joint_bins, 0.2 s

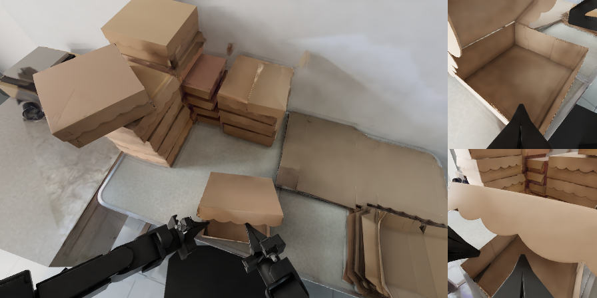R joints 29 16 41 -99 0 -18 -11, 307 -34 148, 87 44 -22, 45 -89 0, 0. L joints -3 -39 -59 92 16 -5 7, 318 79 85, 44 -78 -44, -87 -49 0, 0. Torso joints 20. Base. Camera 218 25 692, 50 0 -86, 0 -100 0

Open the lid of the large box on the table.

127 127 128 128 128 128 128 0 128 128 128 127 128 128 128 0 128 128 128 128
